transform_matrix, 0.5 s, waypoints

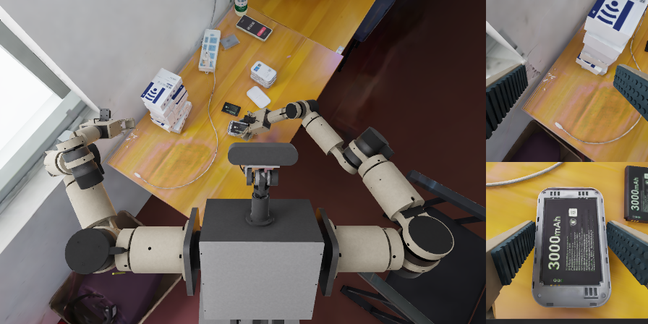R 497 51 28, 13 59 -80, 97 -23 -1, 63. L 410 447 291, 57 1 -82, 2 -100 1, 76. Camera -20 50 1215, 30 -1 -95, 0 -100 1
right matrix: 0.185 0.974 0.132 0.497 0.776 -0.227 0.589 0.051 0.604 -0.006 -0.797 0.028; gripper: 0.063
left matrix: 0.822 0.024 0.569 0.410 0.023 -1.000 0.008 0.447 0.569 0.007 -0.822 0.291; gripper: 0.076

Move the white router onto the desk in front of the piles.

right matrix: 0.184 0.974 0.132 0.496 0.776 -0.226 0.589 0.052 0.603 -0.005 -0.797 0.040; gripper: 0.055
